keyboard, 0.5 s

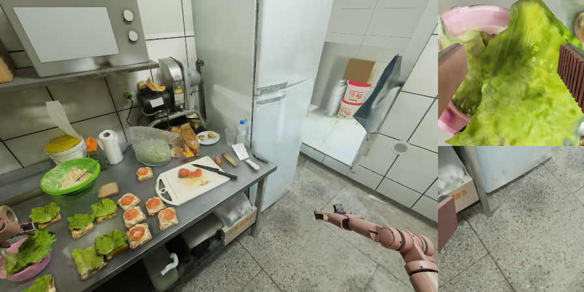R 463 734 515, 1 68 73, 100 -2 1, 81. L -718 656 361, -33 87 37, 75 1 66, 60. Base. Camera 818, -1 58 81, 100 1 0

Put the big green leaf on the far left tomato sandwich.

L> d8 f58 s1 x1
